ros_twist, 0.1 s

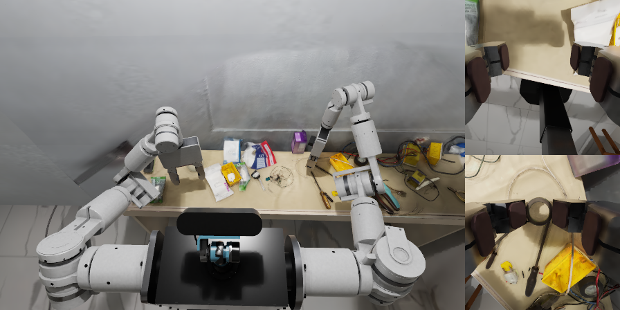R 566 -386 63, 1 -1 -100, 90 -43 1, 31. L 433 186 129, 0 0 -100, 21 -98 0, 99. Camera -114 -38 1245, 51 3 -86, 2 -100 -2

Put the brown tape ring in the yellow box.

right_twist: {linear: {x: -0.037, y: 0.105, z: 0.042}, angular: {x: 0.08, y: 0.00, z: -0.20}}
right_gripper: {position: 0.031}
left_twist: {linear: {x: 0.000, y: 0.000, z: 0.000}, angular: {x: 0.00, y: 0.00, z: 0.00}}
left_gripper: {position: 0.099}
